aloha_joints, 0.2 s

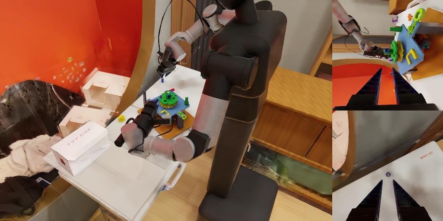R joints -77 -42 96 -72 -53 53 8, 513 -234 61, 45 -22 -86, -44 -90 0, 32. L joints -5 35 -2 -80 121 78 -78, 317 131 188, 17 -98 -12, -6 11 -99, 33. Camera -172 843 942, 38 -62 -68, -85 -53 0
[-0.085, 0.604, -0.037, -1.390, 2.119, 1.370, -1.364, 0.31, -1.349, -0.731, 1.671, -1.258, -0.919, 0.921, 0.134, 0.31]

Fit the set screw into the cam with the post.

[-0.085, 0.604, -0.037, -1.390, 2.119, 1.370, -1.364, 0.31, -1.346, -0.729, 1.673, -1.255, -0.923, 0.921, 0.132, 0.31]
